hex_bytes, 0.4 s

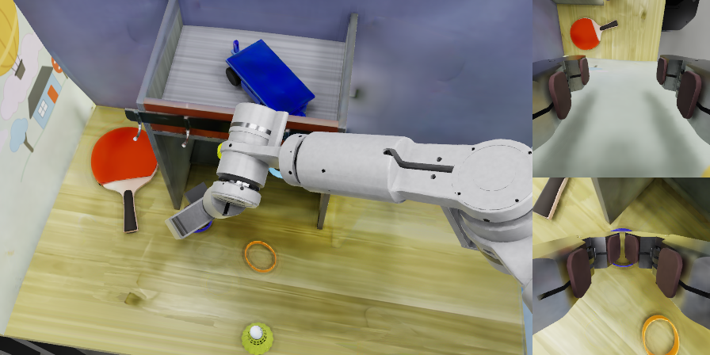R -148 1055 464, -24 91 34, 83 1 55, 20. L -425 577 433, 2 100 -1, -15 -1 -99, 102. Camera 1092, 0 89 46, 100 0 0

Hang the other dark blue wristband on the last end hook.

7A67F78AF800800800CB4800800800800800800000
